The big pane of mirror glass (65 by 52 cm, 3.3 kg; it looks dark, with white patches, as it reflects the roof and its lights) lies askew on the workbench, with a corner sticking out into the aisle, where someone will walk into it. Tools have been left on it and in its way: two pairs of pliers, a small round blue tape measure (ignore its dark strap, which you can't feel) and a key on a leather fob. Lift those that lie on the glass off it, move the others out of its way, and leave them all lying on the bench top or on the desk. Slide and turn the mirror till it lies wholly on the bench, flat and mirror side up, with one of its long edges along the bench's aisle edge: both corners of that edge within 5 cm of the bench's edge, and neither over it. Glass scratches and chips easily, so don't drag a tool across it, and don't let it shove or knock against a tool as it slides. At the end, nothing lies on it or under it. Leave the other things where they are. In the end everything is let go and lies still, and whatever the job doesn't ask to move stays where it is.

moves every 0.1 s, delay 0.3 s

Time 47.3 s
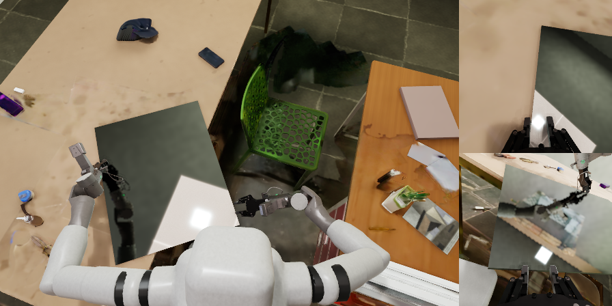C567 R506798313406533492481467592031e613740263 L354799365475571566589490544024e380726245

R488502485499497500500 L505502510499503499500
R489502485499497500500 L505502510499504499500
R489502485499497500500 L506502510500504499500
R488502485499497500500 L506502510500504499500
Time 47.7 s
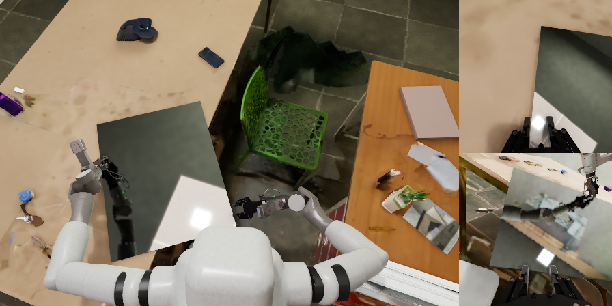C567 R504798310406532490478467592031e612741263 L353799368478571567591490540024e381728248

R488502485499497500500 L506502510500504499500
R488502485499496500500 L506502511500503498500
R488502486499497500500 L506502511500503498500
R489502487499497500500 L506502510500504499500
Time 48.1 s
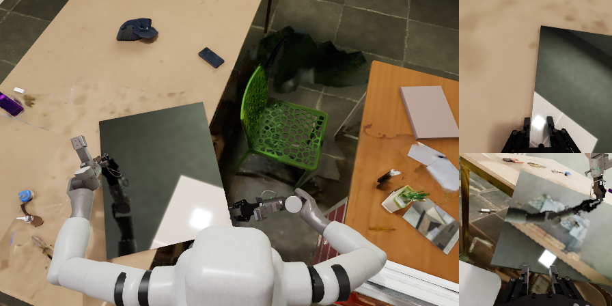C567 R501798307406533487476467591031e612741262 L353799372481571568593491535024e382728252

R500500500500500500500 L500500500500500500500
R500500500500500500500 L500500500500500500500
R505501504
R504501503
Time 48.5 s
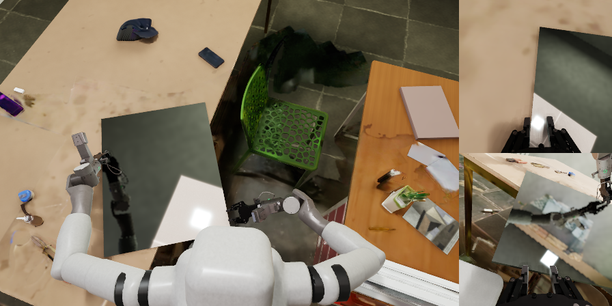C567 R499798305407533486475467591031e611742263 L354799375483571568594490533024e383729254

R502501501
hold
hold
R498500496499498500500 L500501500500499499500
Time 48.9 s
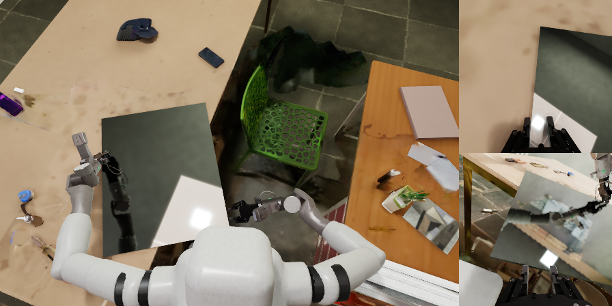C567 R501798307407533486475467591031e611742263 L354799375484571568594490533024e383729254

R495501494499497501500 L500502500500498498500
R493500495
R493501496 L501502499
R494500496 L502502501
R493500495500499500500 L503502504499501500500
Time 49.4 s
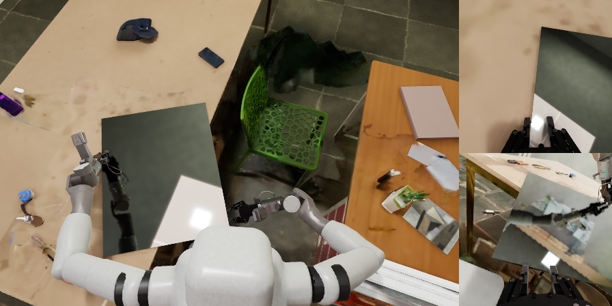C567 R499798306407532484473468591031e611742263 L354799375484571568593489534024e383729255

R493499494 L504502507499502500500
R492500492500498500500 L505502508500503499500
R492500491 L507502509500503499500
R493500491499497501500 L508502509
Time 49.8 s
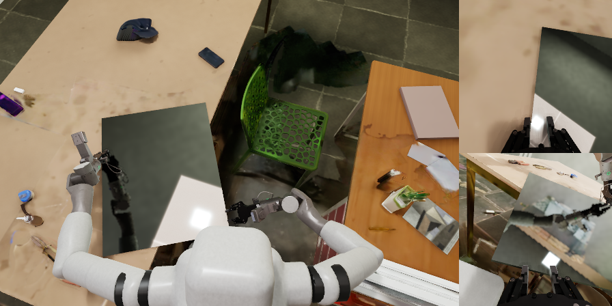C567 R498798305407533484473467591031e610743263 L353799377484571568594490533024e384729256

R494500490499497501500 L509502509500503499500
R495500491 L509502509500504499500
R495500492 L509502510500503499500
R494500492500498500500 L509502510500503499500
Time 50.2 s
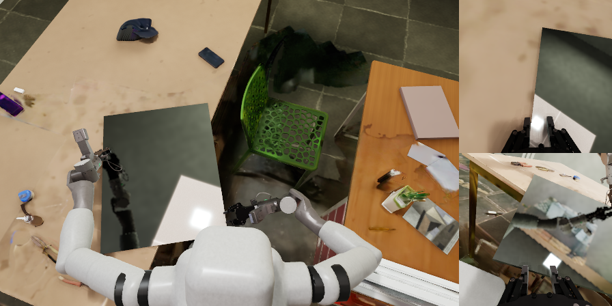C567 R497798303407532482471468590031e610743264 L355799380486571569595490530024e385730259

R494500492 L509502510500503499500
R494499491500498500500 L509502509
R495499492499498500500 L509502510500503499500
R495500492499498500500 L509502510500503499500
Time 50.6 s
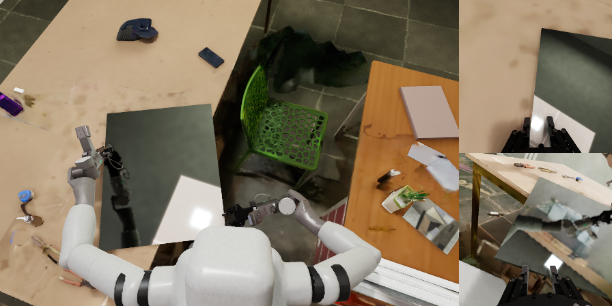C567 R495798301408533480469467590031e609744263 L356799384488571569596490526024e387730263

R495500492500498500500 L509502509499503499500
R494499492500498501500 L509502509499503499500
R494499493 L509502508
R495500494500498500500 L508502506500502499500
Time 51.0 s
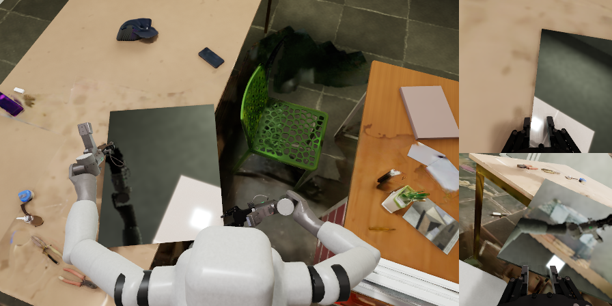C567 R494798299408533479468468589031e609744264 L358799387491571570597490524024e388730266

R497500495 L507502503
R497500496 L506502502
R497499496 L505502501
R498499496 L505502501
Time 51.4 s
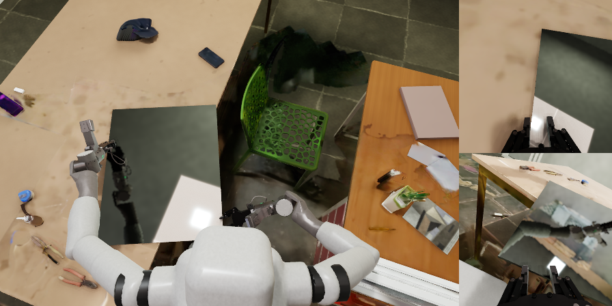C567 R493798298408533478467468588031e608744264 L359799389492571569597490522024e389729269

R498499496 L505502501
R498499497 L505502501
R498499497 L505502501
R498500498 L505502501
R499500498 L505502500
L505502500
L504502500
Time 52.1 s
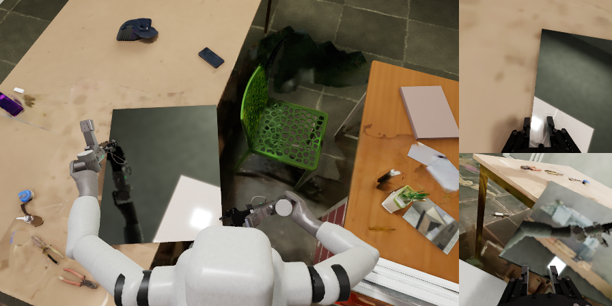C567 R493798297408533477466468588031e608744264 L359799390492571570597490522024e389729269

L504502500
L504502500
L504502500
L504502500
L504502500
L504502500
L504502500
L504502500
R500500502 L502494499
R500500504 L500487499
R501500507 L501479492
R502500511 L496474485
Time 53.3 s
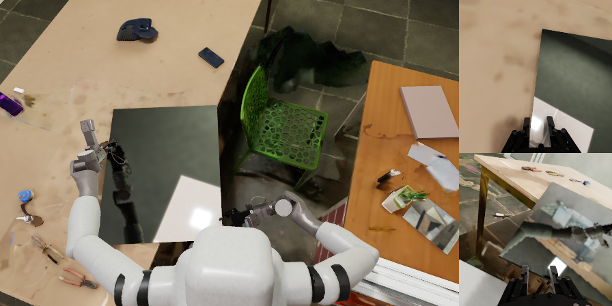C567 R493798297409533476466468588031e608745264 L359799390492572569597490521025e389729268

R502500513 L494473475501499502506
R503500515 L498473471501499502506
R503500516 L499473469500499502508
R502500515 L500472469500500502505
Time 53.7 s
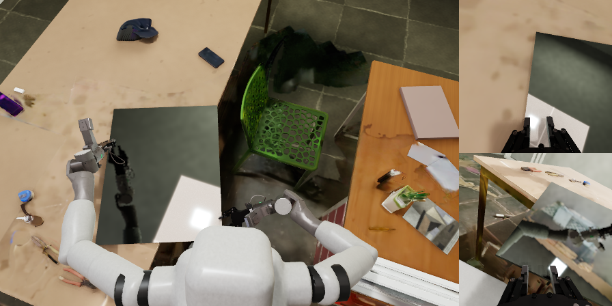C567 R492798299409532476465468588031e607745265 L363790385495571570597487520025e384726261

R501500514 L500472469500500502507
R501500513 L499473469500500502505
R500500511 L499477475500500502505e489475475
R498499508 L497482480499499503500e492477482
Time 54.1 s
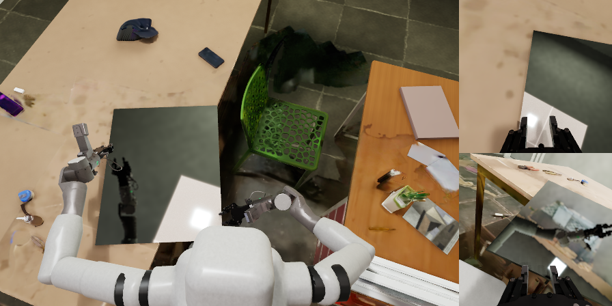C567 R492798303409533476465468588031e606746267 L365780373495571570597487520034e378720248

R496499506 L498489487
R494499505 L495492493
R493499506 L495495497
R491500506 L494496499
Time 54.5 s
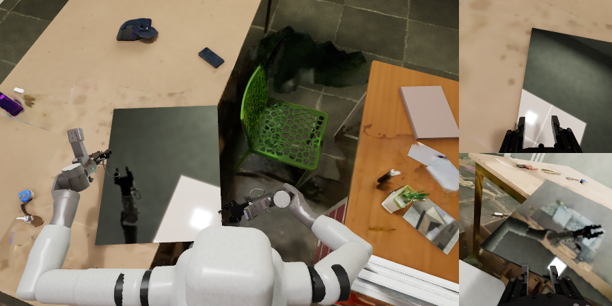C567 R491798305409533476465468588031e604746269 L367773365495572570597487520039e375712241

R489500507 L494496500
R487499508 L494496501
R486499509 L494496501
R484499510 L494496501
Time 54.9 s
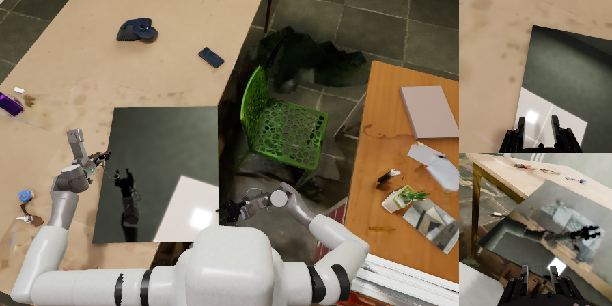C567 R488798306409533476465468588032e602747270 L367773364495572569597488520039e374709239

R484499510e485508504 L495496500
R484499510e485508503 L497497500
R484498510
R483499509
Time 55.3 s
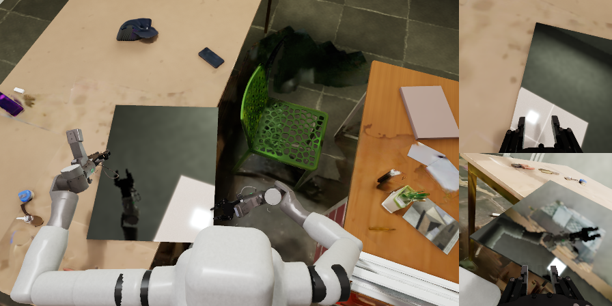C567 R482798307409533475465468588032e597750272 L366772364493572570597489521039e374709239

R483499510
R483498511
R484498511
R484498512
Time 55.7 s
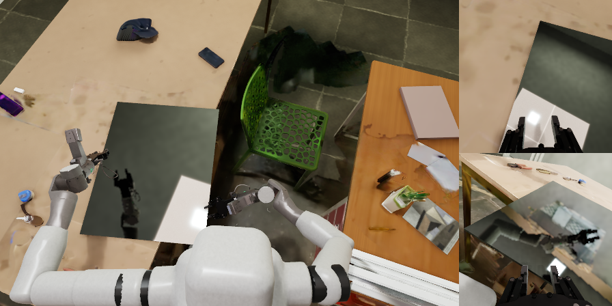C567 R475798309409533475465468588032e591752273 L366772364493572570597489521039e374709239

R484499513
R484499513
R485499513
R485499512
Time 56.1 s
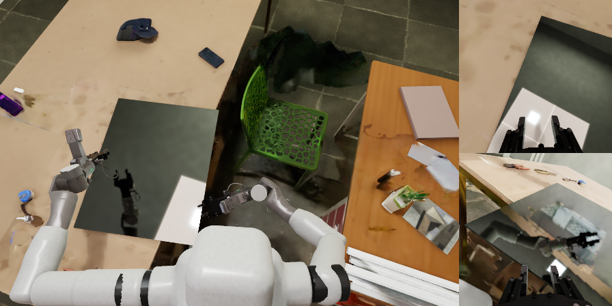C567 R468798311409533475464468588033e586753276 L366772364493572570597489521039e374709239

R484499513
R484499513
R484499513
R485499513
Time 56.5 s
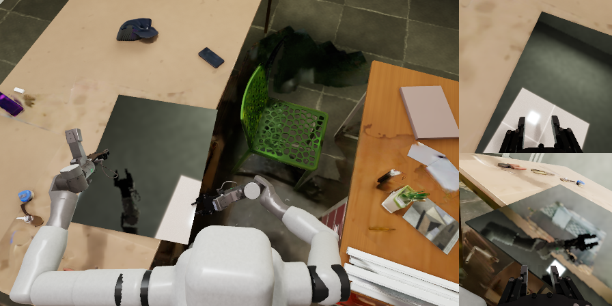C567 R462798313409533475464468588033e580754279 L366772364493572570597489521039e374709239

R486499513e483502503
R487499512500502500500e483502503
R489499512495502499500
R491499511492502498500
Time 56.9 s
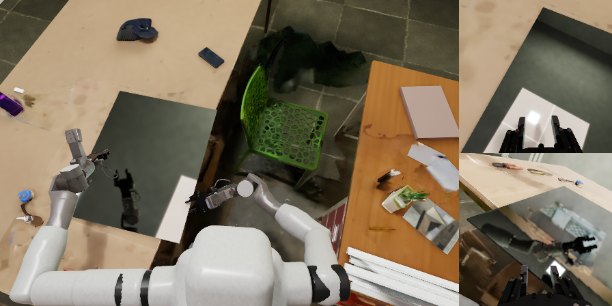C567 R455798315409533475464468587033e574754281 L366772364493572570597489521039e374709239

R492499512492502497500
R492498512493502497500
R492499512493502497500
R492499512492502497500
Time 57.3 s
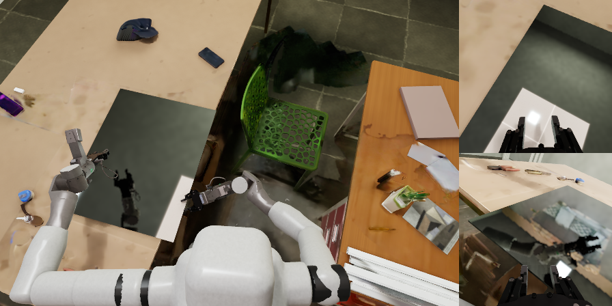C567 R451799316410533472463477590033e568754283 L366772364493572570597489521039e374709239

R492500511491502497500
R492501511492502496500
R494501510495502497500
R496501510498502498500
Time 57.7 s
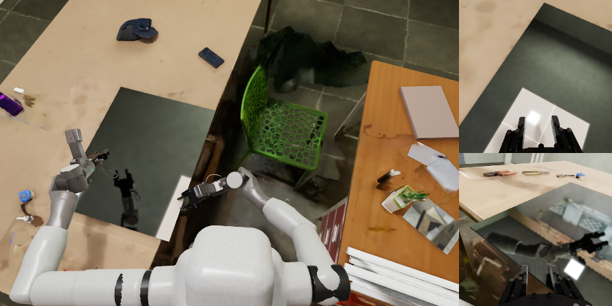C567 R447798318411533468463490592033e562753285 L366772364493572570597489521039e374709239

R499502509
R500502508e500495506
R502502507e502496505
R503502507
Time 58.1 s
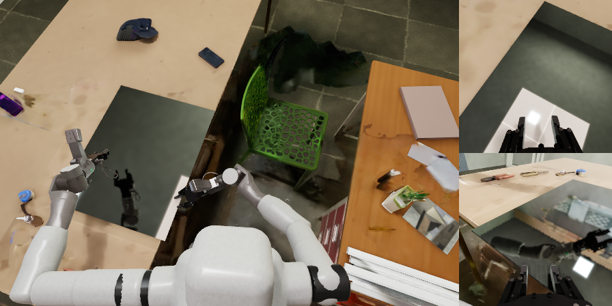C567 R444798319412534466463495593033e558751287 L366772364493572570597489521039e374709239

R503502507
R503502507
R503502507
R503502507
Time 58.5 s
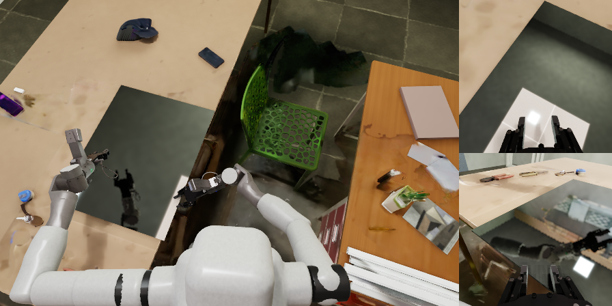C567 R444798319412534466463495593033e558751288 L366772364493572570597489521039e374709239

R503502507
R503502507
R503502507
R503502507
R503502507
R502502507
R501502508
R500502510
R498502511
R498502512
R498502513
R497502513e494491510
R497502514e494491510
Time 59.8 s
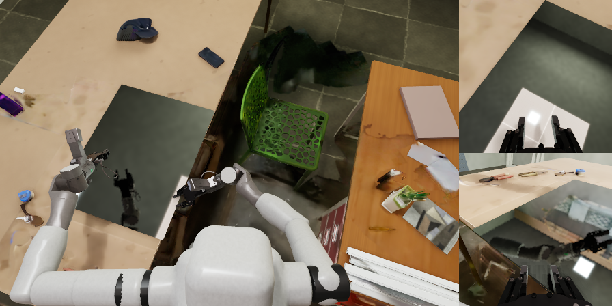C567 R443798320412534466462495593033e556750289 L366772364493572570597489521039e374709239

R497503514
R497502513
R497502512
R497503512
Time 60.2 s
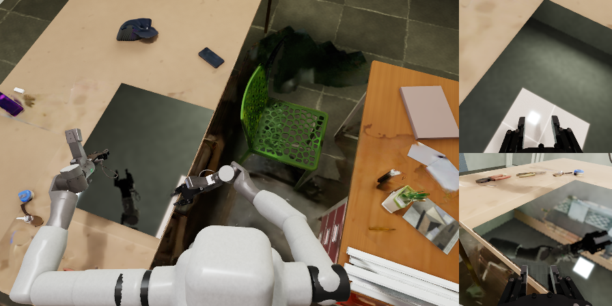C567 R440798322412534466463495593033e553747292 L366772364493572570597489521039e374709239

R497503512
R497503513
R499502512e492491507
R500502511
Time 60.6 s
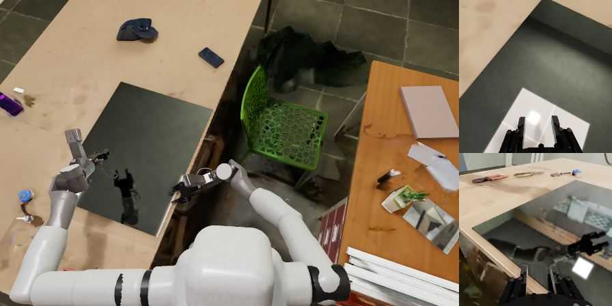C567 R438798324412534466463495593033e549745293 L366772364493572570597489521039e374709239

R501503509
R502502508
R503502507
R503502507
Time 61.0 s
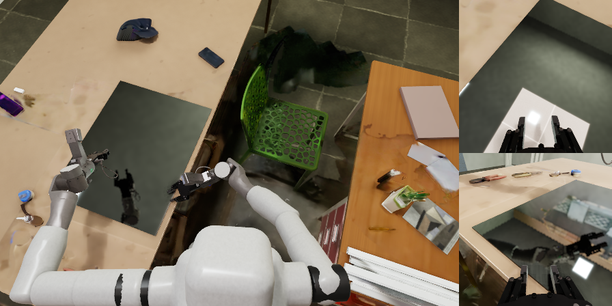C567 R437798325412534466463495593033e547744294 L366772364493572570597489521039e374709239

R503502507
R503502507
R503502507
R503502507
R503502507
R503502507
R503502507
R503502507
R503502507
R505494504
R506485501
R518476498
R529473499
R542469504500501501512
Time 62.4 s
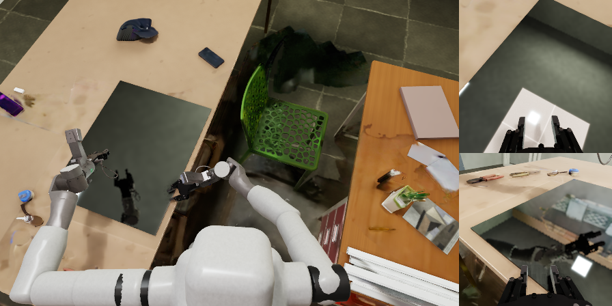C567 R437795325412535468464495593032e552744294 L366772364493572570597489521039e374709239

R548465504500501501512
R542471504501501500513
R534477503501500500507
R521486502500500500505
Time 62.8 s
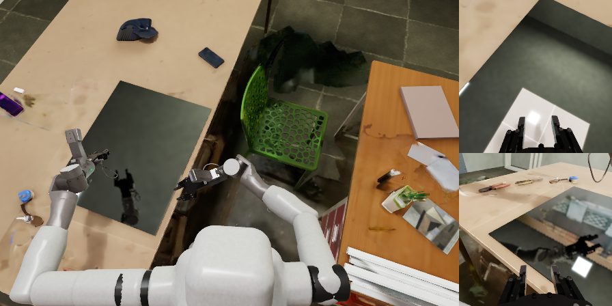C567 R451782324412534467464496593042e567745294 L366772364493572570597489521039e374709239

R513493504
R506497503
R504498503
R503499503
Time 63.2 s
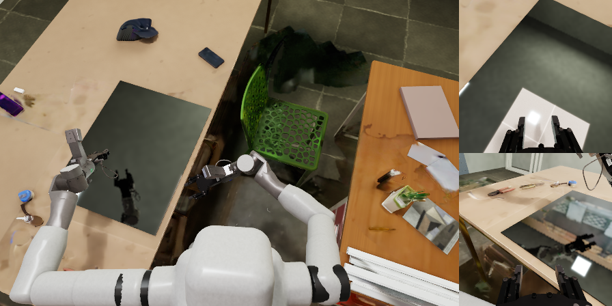C567 R459776324412534467463495593049e577744293 L366772364493572570597489521039e374709239

R503500504
R503500504
R503500504
R502500503
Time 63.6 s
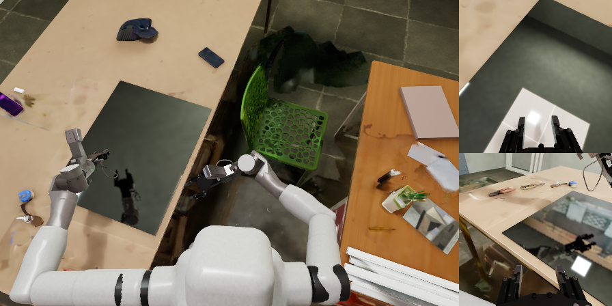C567 R460776324412534467463495593049e578744293 L366772364493572570597489521039e374709239

R501500502
hold
hold
hold
hold
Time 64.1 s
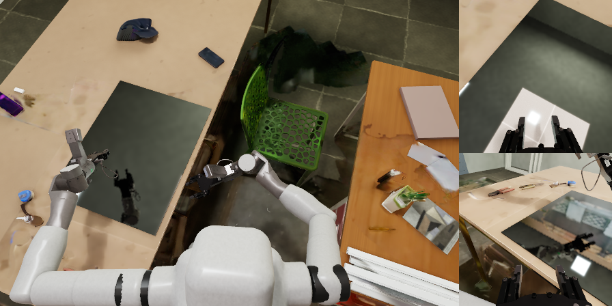C567 R460776325412534468464495593049e578744293 L366772364493572570597489521039e374709239

hold
hold
hold
hold
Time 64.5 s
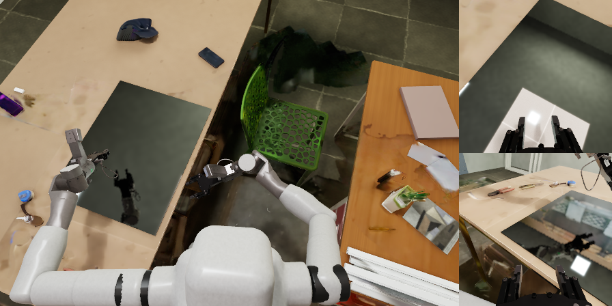C567 R460776325412534468464495593049e578744293 L366772364493572570597489521039e374709239

hold
hold
hold
hold
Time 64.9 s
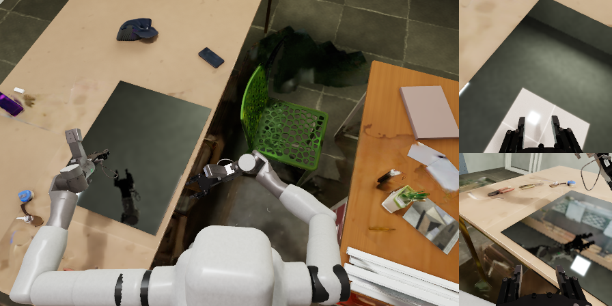C567 R460776325412534468464495593049e578744293 L366772364493572570597489521039e374709239

hold
hold
hold
hold
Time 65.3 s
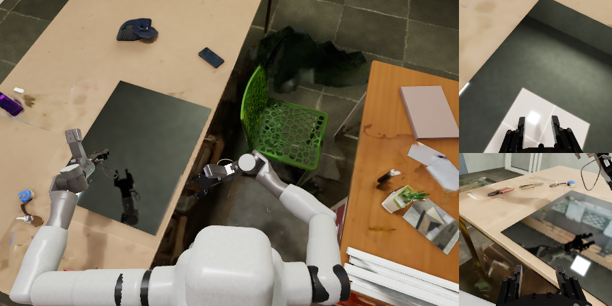C567 R460776325412534468464495593049e578744293 L366772364493572570597489521039e374709239

done
